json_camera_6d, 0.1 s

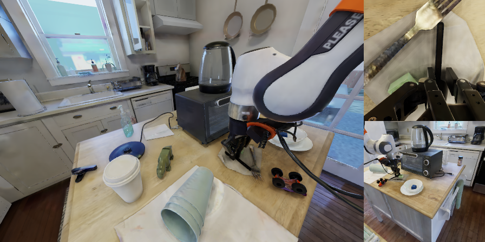R 204 132 441, 7 88 47, -90 26 -35, 22. Camera 351, -7 -88 -47
{"arm": {"position": [0.204, 0.132, 0.441], "rotation": [0.426, 0.396, -0.813, -0.902, 0.255, -0.348], "gripper": 0.022}}

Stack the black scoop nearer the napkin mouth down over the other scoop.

{"arm": {"position": [0.204, 0.126, 0.437], "rotation": [0.426, 0.397, -0.813, -0.902, 0.255, -0.348], "gripper": 0.022}}
